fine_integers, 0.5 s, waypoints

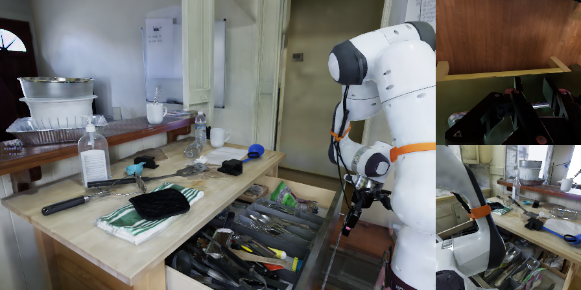R 222 -325 -140, 18 28 -94, -22 95 24, 33. Camera 26 629 430, 63 -73 -28, -75 -66 1
22172,-32531,-14034,-2912,28951,3856,3286

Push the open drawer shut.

37097,-29905,-13723,-2891,27798,3903,3331
